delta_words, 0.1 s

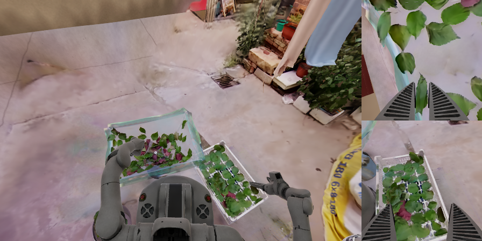R 539 1111 413, -15 82 56, 97 0 25, 119. L -515 1249 654, -71 69 16, 64 72 -26, 29. Camera 1695, 1 77 64, 100 -1 0

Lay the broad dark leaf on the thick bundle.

R right 0 tipaway 0 close 1 L left 1 up 1 near 3 tipaway 0 close 3
